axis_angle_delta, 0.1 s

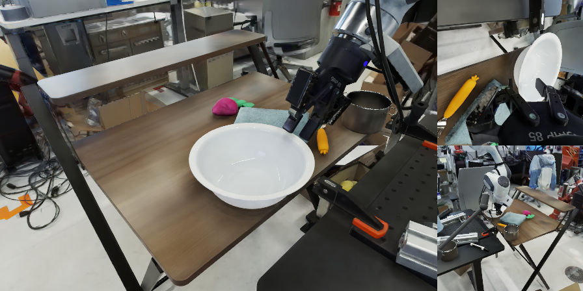R 449 70 85, 10 58 -80, 15 79 59, 52. Camera 206 452 368, 63 -51 -58, -65 -76 -3

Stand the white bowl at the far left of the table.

position: 0.5 1.2 -3.0; rotation: -0.95 0.15 0.26 1.7
